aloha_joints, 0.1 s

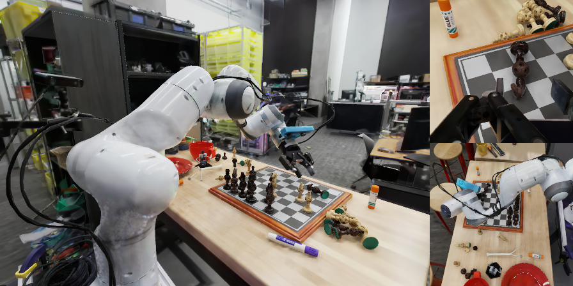R joints 13 54 0 -61 -43 79 -49, 655 -45 72, -32 -77 -55, -93 38 1, 54. Camera -103 -384 399, 64 73 -26, 75 -66 0
[0.222, 0.940, 0.005, -1.072, -0.752, 1.385, -0.852, 0.64]

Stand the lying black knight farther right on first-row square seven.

[0.179, 0.868, 0.000, -1.247, -0.760, 1.499, -0.807, 0.64]
